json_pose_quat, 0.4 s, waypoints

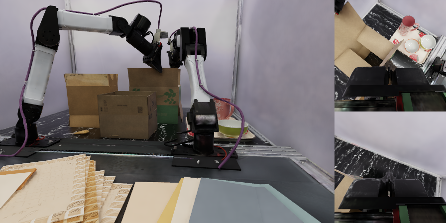R 610 -146 269, 84 37 -40, 41 -91 3, 0. L 321 -121 267, 51 -66 -55, -80 -61 -1, 0. Camera -557 -257 250, 97 12 -20, 12 -99 0
{"right": {"position": [0.610, -0.146, 0.269], "rotation": [0.104, -0.816, -0.181, -0.540], "gripper": 0.000}, "left": {"position": [0.321, -0.121, 0.267], "rotation": [0.207, 0.786, -0.393, 0.430], "gripper": 0.000}}

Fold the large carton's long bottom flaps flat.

{"right": {"position": [0.545, -0.142, 0.264], "rotation": [0.135, -0.848, -0.173, -0.483]}, "left": {"position": [0.346, -0.120, 0.260], "rotation": [0.207, 0.792, -0.400, 0.413]}}
